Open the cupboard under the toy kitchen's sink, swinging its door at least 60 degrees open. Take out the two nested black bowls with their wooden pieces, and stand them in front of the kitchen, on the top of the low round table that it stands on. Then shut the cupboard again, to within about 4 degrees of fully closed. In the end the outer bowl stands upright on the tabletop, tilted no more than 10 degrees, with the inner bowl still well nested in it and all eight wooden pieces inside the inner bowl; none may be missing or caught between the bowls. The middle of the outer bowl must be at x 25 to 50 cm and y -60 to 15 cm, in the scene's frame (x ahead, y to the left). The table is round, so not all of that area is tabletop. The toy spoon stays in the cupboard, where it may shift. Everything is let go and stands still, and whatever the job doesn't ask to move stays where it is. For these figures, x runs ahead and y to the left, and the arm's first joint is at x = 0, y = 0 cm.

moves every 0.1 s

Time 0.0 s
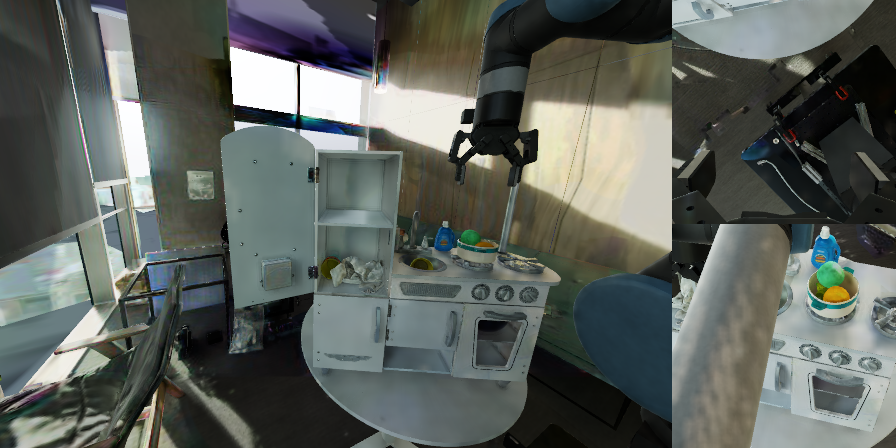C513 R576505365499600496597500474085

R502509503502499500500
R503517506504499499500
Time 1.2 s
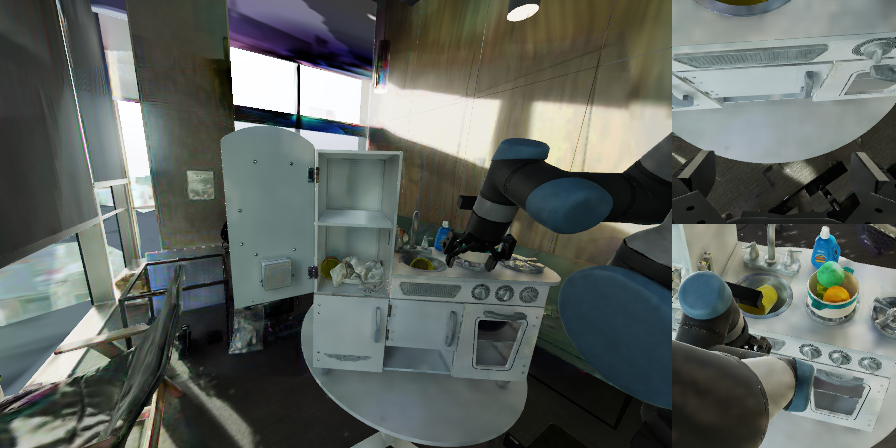C513 R586559384503592538599502487085

R511555514510497498500
R509552513510497498500
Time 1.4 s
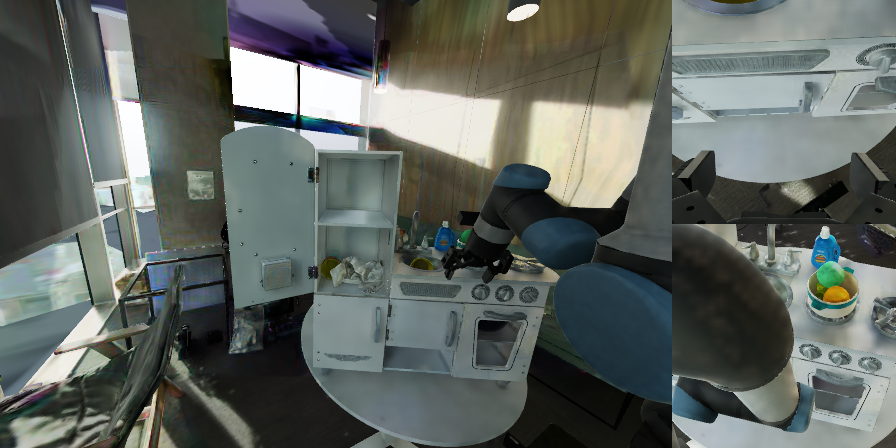C513 R588569387504589545599502489085

R509550512510497498500
R509549511509497498500
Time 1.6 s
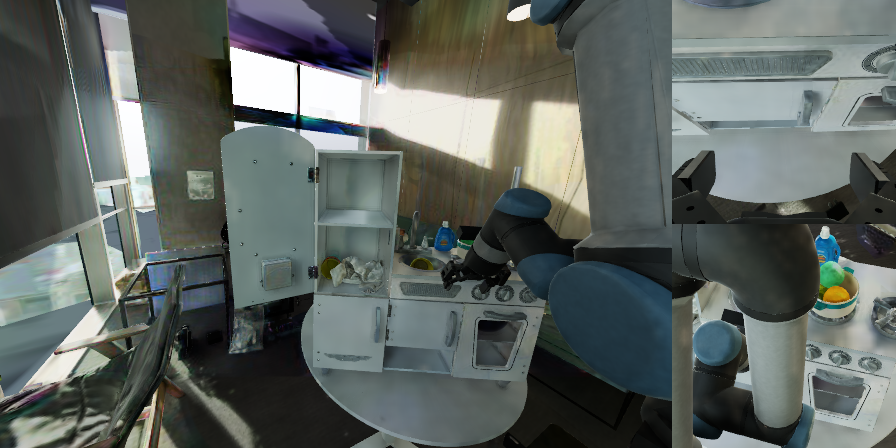C513 R589577390504586551600501491085

R508545511508497499500
R507542510507497499500
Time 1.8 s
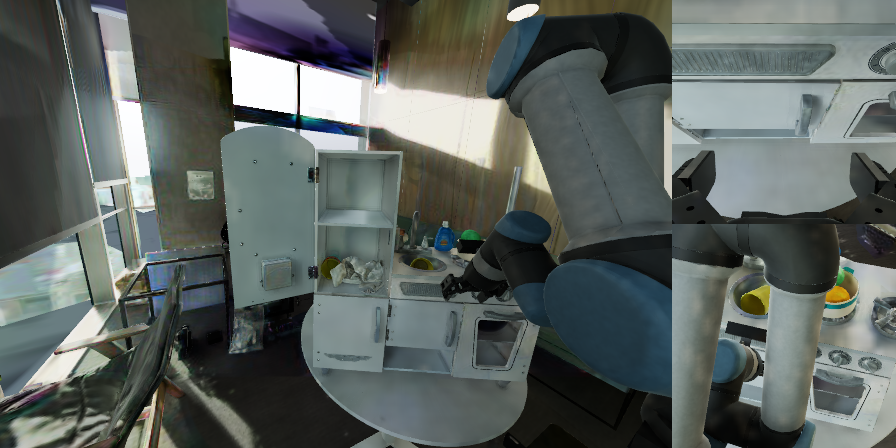C513 R591585392504583556600501493085

R505531507506498499500
R505525506504499499500
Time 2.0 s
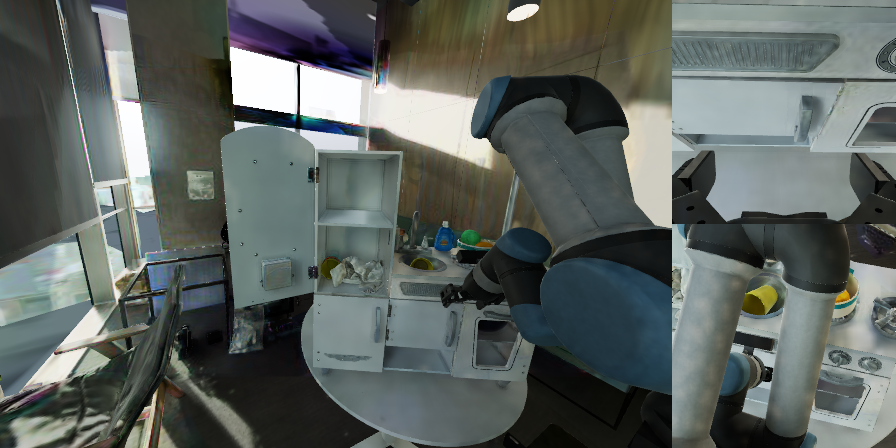C513 R592591394503581559600500494085

R502513502
R501506500
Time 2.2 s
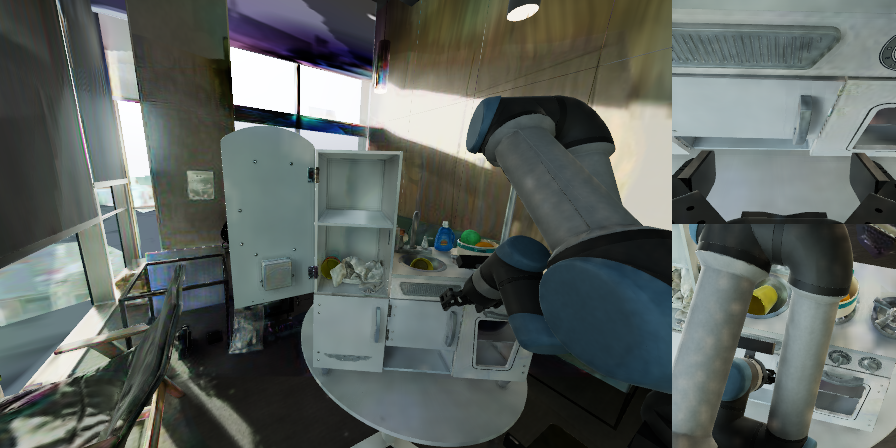C513 R592593394504580560600500494085

R500500498
hold
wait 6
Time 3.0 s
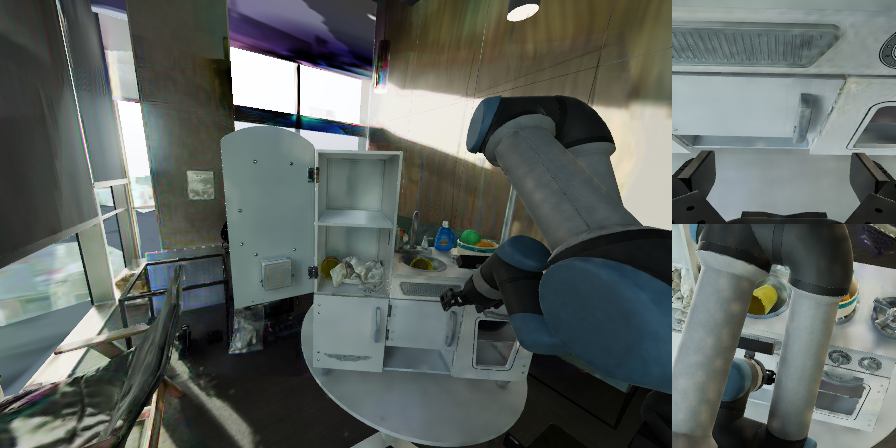C513 R592593394503580560600500494085

R502507503500500500491
R504513507500500500491
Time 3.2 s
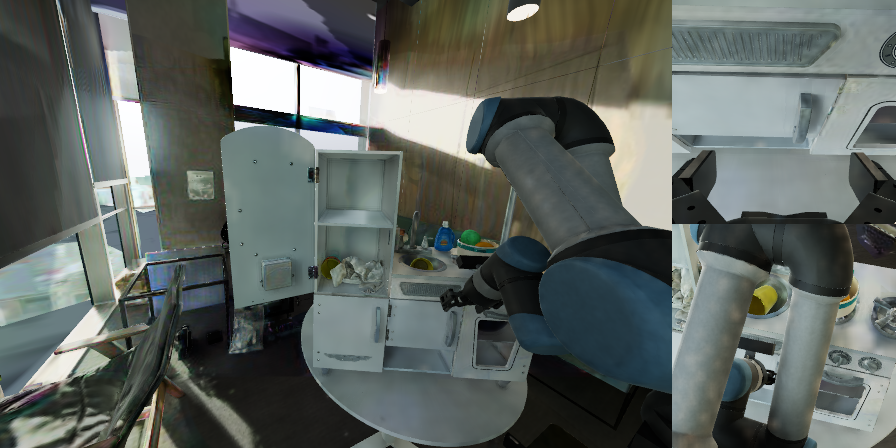C513 R593594394503580560600500494080

R507526513499500500473
R509532516498500500481
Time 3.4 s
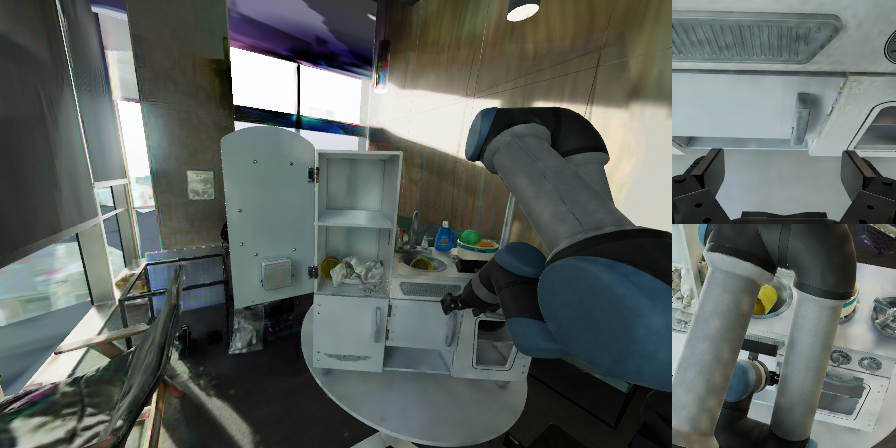C513 R594599397503581559600500494066

R511541520498500500460
R511543522498500500475
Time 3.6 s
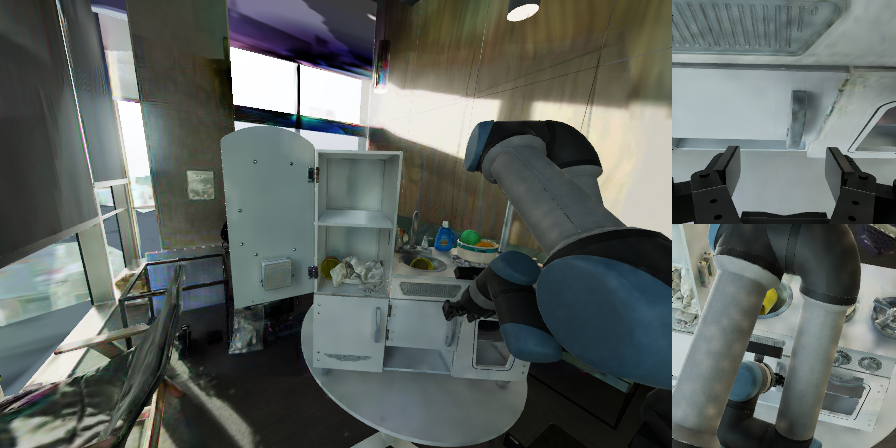C513 R595604399503581558600500494055

R508542523499500500477
R505538522499500500493
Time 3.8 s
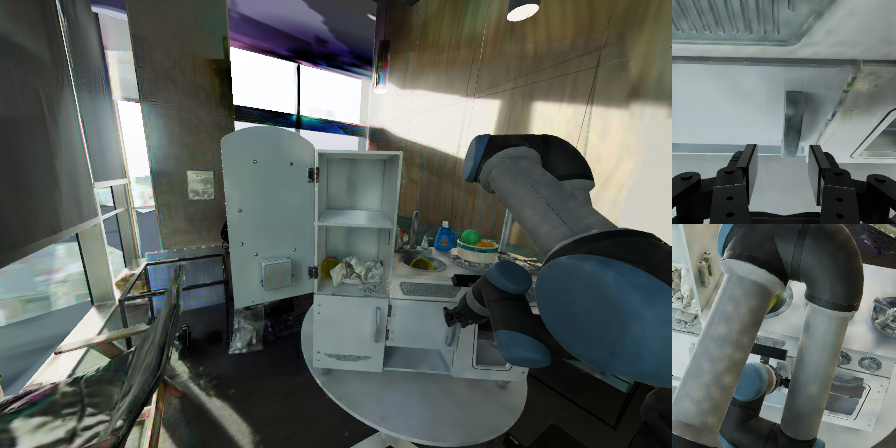C513 R597613404503582558600500494033

R502530519
R501526517
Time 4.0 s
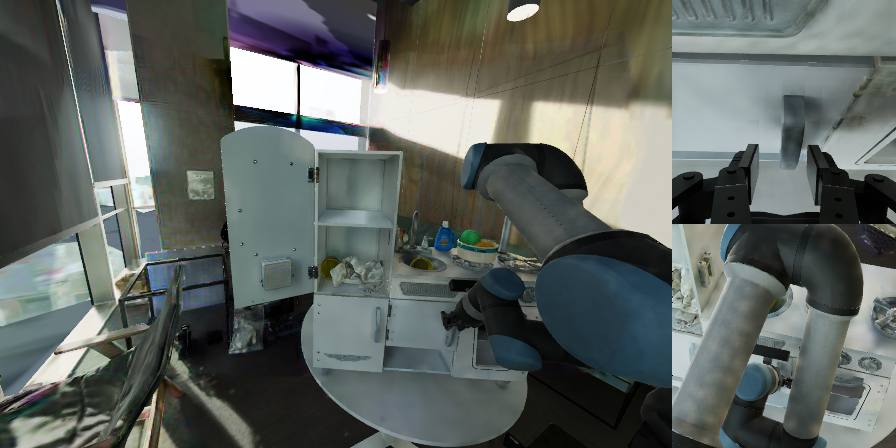C513 R598619408503582557600500494032

R500515509
R499508504
